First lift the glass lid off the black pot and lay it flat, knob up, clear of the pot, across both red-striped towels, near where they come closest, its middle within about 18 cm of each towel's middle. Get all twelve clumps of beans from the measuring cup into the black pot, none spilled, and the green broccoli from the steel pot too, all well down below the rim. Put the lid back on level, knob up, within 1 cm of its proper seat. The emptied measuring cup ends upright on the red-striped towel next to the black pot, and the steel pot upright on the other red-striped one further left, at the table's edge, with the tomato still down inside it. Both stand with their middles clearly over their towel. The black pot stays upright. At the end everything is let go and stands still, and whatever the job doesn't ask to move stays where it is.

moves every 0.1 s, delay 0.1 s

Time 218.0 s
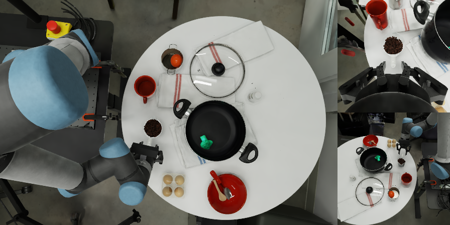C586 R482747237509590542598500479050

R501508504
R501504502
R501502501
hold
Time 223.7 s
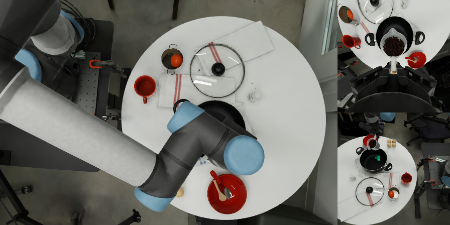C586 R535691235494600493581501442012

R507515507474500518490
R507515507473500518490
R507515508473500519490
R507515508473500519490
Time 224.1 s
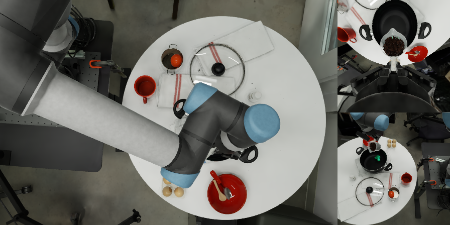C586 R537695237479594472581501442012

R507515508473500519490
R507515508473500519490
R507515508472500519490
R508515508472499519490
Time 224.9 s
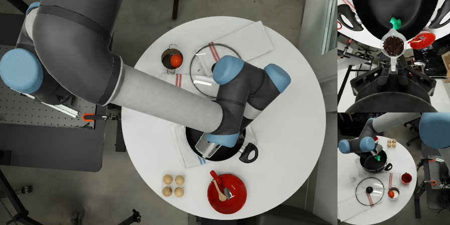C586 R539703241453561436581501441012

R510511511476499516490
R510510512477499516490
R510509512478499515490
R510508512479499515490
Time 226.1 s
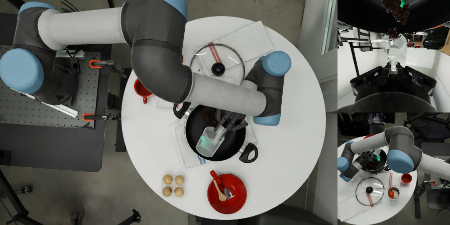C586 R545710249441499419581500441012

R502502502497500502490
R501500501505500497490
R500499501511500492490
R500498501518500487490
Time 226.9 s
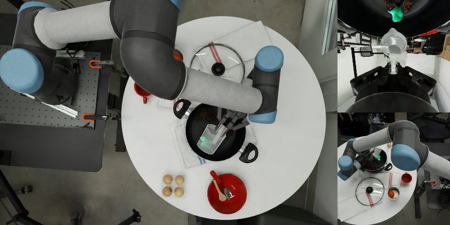C586 R546710250442517420581501441012

R473477514528499479490
R468473518528499479490
R464471520528499479490
R462470521528499478490
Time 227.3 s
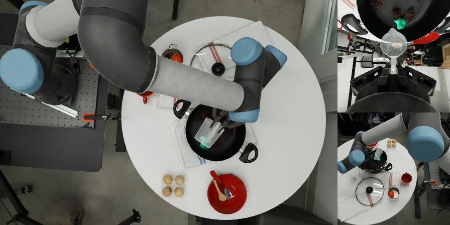C586 R541707252446541426581501441012

R461470522528500478490
R460470522528500478490
R460470523528499478490
R461470523528499479490
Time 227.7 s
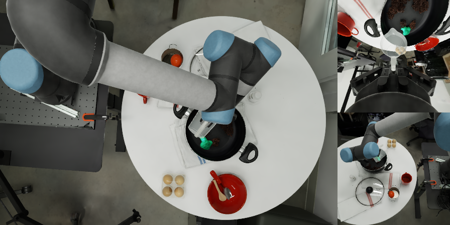C586 R531699258456568441581501441012

R461470523528499479490
R462470523528499479490
R463471522527499480490
R472478517520499484490
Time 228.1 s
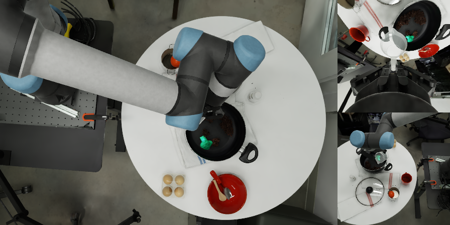C586 R522692264469586459581501441012

R481484512513499489490
R490491507507500493490
R495495503503500496490
R497497501
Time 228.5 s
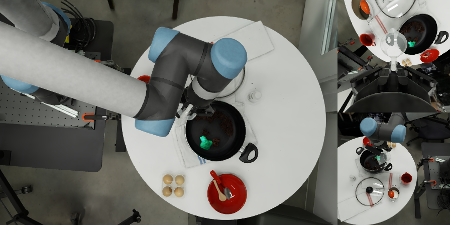C586 R516688267478593471581501442012

R498498500
R499498500
hold
hold
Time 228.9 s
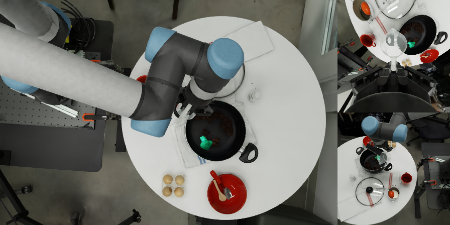C586 R516688267480594472581500441012

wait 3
R498504500502500500490
R491515500507500499490
R481530502514501497490
R470545505523501494490
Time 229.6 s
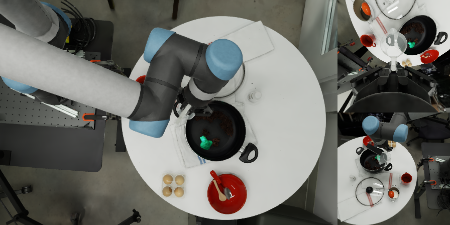C586 R515689267481595474581501442012

R462555510530502490490
R457560516535502484490
R457559522537502479490
R460552527536502474490
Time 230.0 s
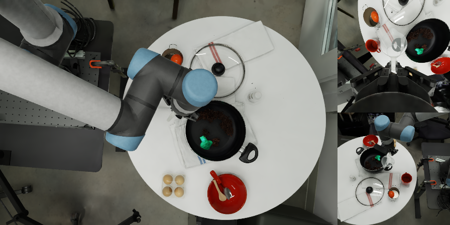C586 R507701269487599496581508441012

R466542530532502471490
R473530531528502470490
R480520528522502472490
R487511522515502478490
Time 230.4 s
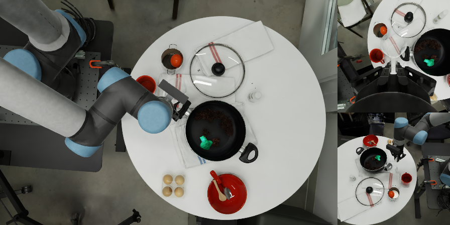C586 R498713276509597525581507442012

R492506514509501485490
R496502508505501491490
R498501504503500495490
R499500502
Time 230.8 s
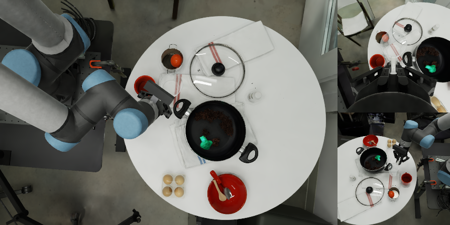C586 R495715280523591534581501442012

hold
hold
R501505499
R503517497
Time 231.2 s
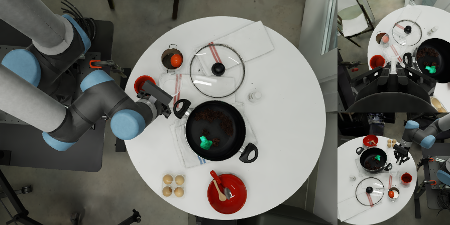C586 R495715280525590535581500442012

R506536495
R506556494
R505572495
R502582499
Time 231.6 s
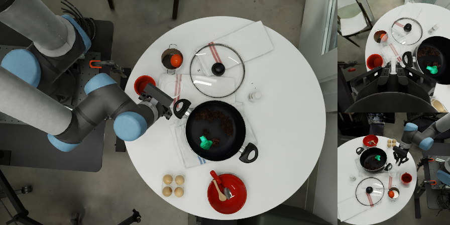C586 R496720279525590535581500442012

R497583503
R494575506
R493559507
R494540506
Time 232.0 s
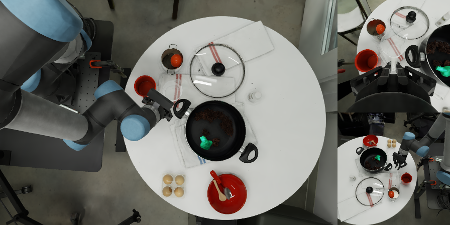C586 R496740279525590535581499442012

R496524505
R497514503
R498507502
R499505501
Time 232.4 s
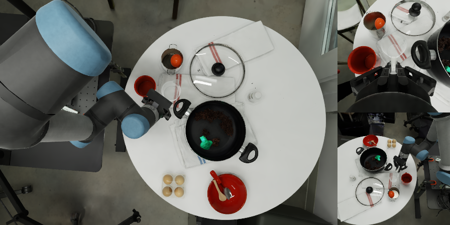C586 R495748280525590535581499442012

R499503501
R500502501
hold
hold
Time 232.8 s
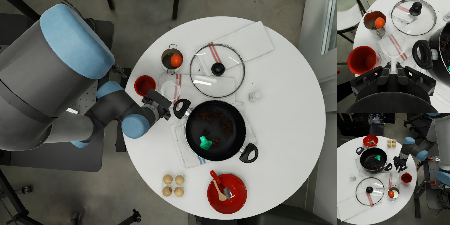C586 R495748280525590535581500442012

hold
hold
hold
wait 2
R500500499500500500528
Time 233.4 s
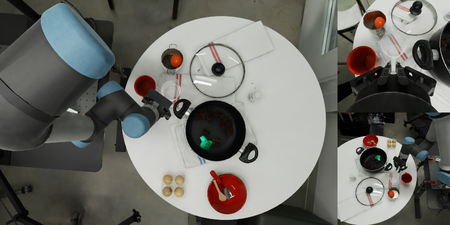C586 R495749280525590535581500442012

R500499499500500500528
R500499499500500500528
R500499499499500500528
R496485494499500500525
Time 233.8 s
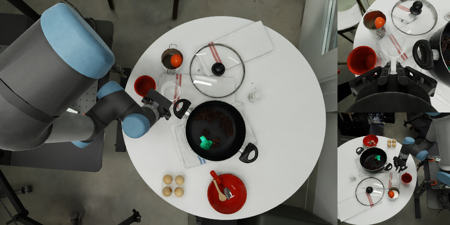C586 R495749280524590535581500442022

R493470490499500500511
R491452488
R490439489
R492434492500500500524
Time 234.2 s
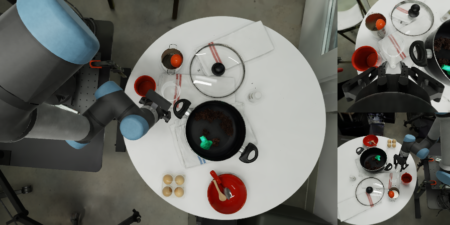C586 R494742278525591534581500442040

R494434496501500500524
R496450498501500500524
R498466500500500500524
R499481500500500500517
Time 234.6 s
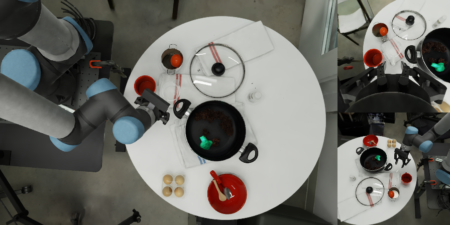C586 R493728276524591534581500442054

R500491500
R500496500
hold
hold
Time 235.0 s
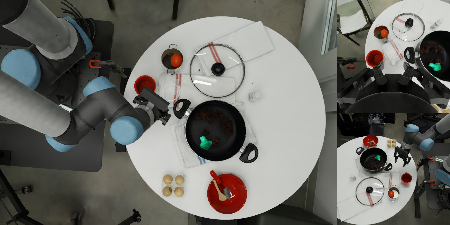C586 R493724276524591534581500442064

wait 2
R504501500
R514503499499500504500
R530506500497499508500
R550510503495498512500
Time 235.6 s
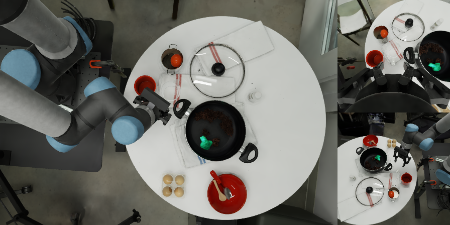C586 R494724276524591534581501442064

R572515512492498516500
R593521525488498517500
R609527543485498517500
R588523540487499513500
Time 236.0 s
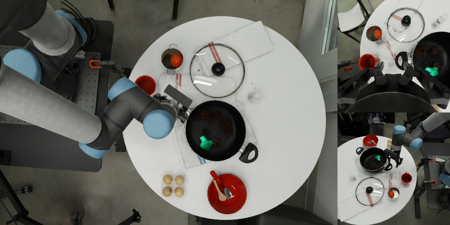C586 R509727278512595529582507443064

R593527557485499511500
R593530573484500509500
R594533589482500507500
R572527575486500504500
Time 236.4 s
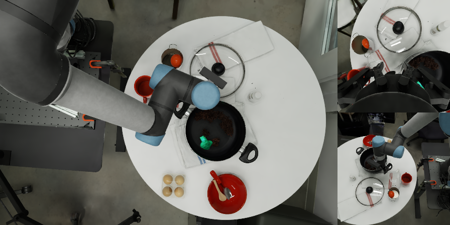C586 R530731288503598518582508443064

R564527579486501502500
R552525574488501501500
R540521563491501500500
R527516546494500500500
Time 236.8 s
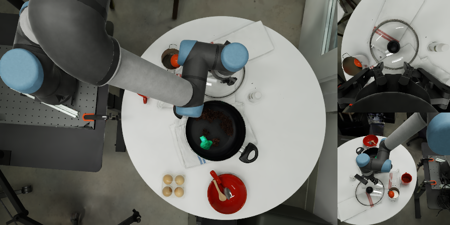C586 R550738309500600505581503442064

R515511529496500500500
R507508516
R502506508
R500505504
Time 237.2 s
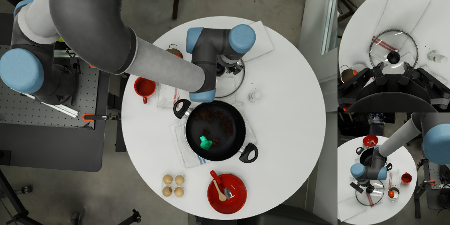C586 R555741317501600500581500442064

R499504502
R499504501
R499503500
hold
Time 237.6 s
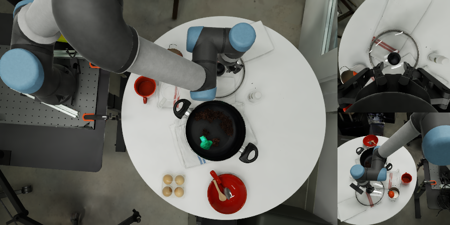C586 R555741318500600500581500442064

hold
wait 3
R501510499
R503532498
R503543498
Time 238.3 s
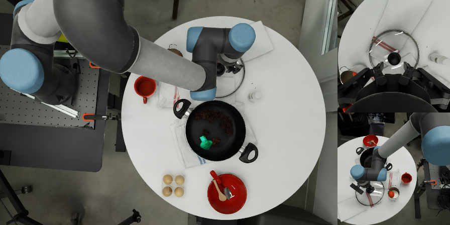C586 R555743318500600500581500442064

R503538498
R502528499
R501516499
R501508499
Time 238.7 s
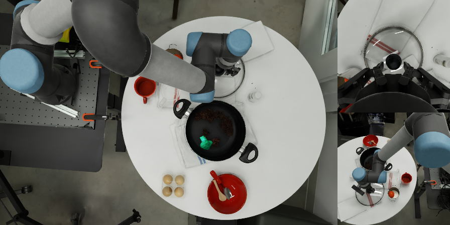C586 R555751318500600500581500442064

R501504499
hold
hold
hold
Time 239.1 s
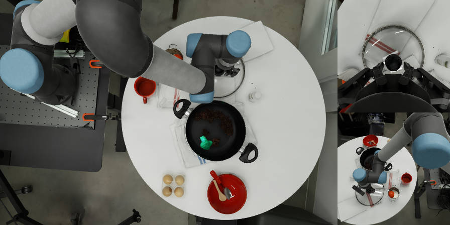C586 R555753318500600500581500442064

hold
hold
R500499501500500500460
R500499501500500500460
R500499501500500500460
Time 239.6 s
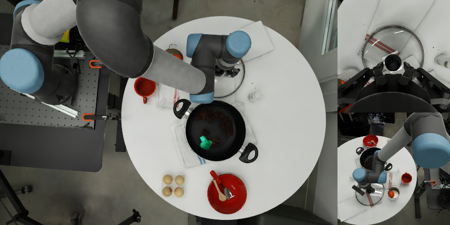C586 R556753317500600500581500442064

hold
R500499501500500500460
R500499501500500500460
R498497501500500500460
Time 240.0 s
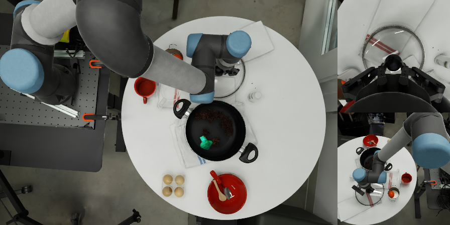C586 R556753318500600500581500442042

R499497501500500500460
R499497501
R499497501
R499497501
R499497501
R499482501
R499467500
R500449500
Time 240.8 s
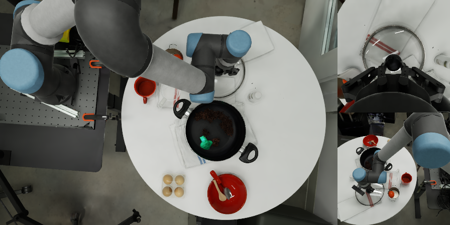C586 R555752318500600500581500442042

R500436500
R500427500
R500422500
R501424500
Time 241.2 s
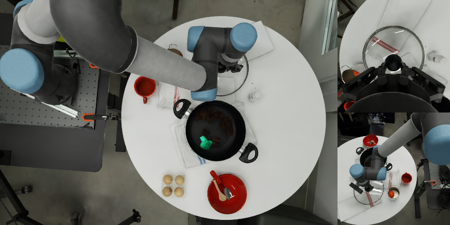C586 R555738318500600500581500442042

R501426500
R502445500
R502463500
R502478500
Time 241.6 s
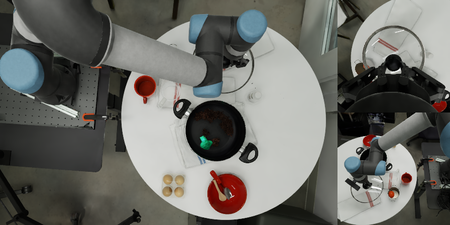C586 R555721318500600500581500442042

R502488500
R502494500
R503497500
R502499500
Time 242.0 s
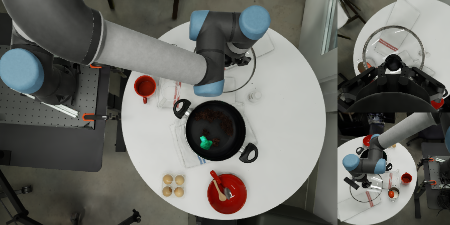C586 R555717318500600500581500442042

hold
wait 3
R501503485
R503505446
R502508394
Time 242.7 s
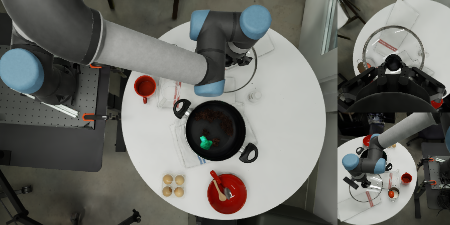C586 R556717317500600500581500442042

R494511344
R492510364
R491508398
R482509389
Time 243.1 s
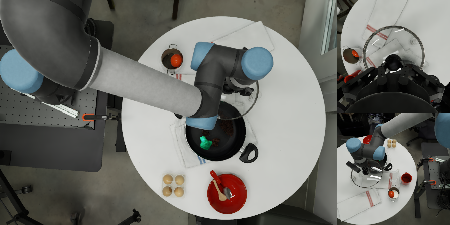C586 R556718288501600500581499442042

R474509382
R476508401
R475508414
R482506444
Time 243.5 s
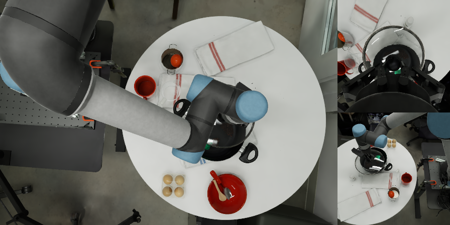C586 R553719265501600499581499442042

R487505466
R492504482
R495504491
R496503496
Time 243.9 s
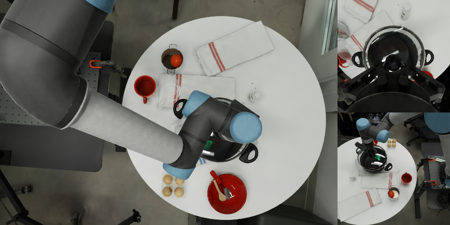C586 R550720252501600499581499442042

R497503498
R497503500
R498503500
R499502501
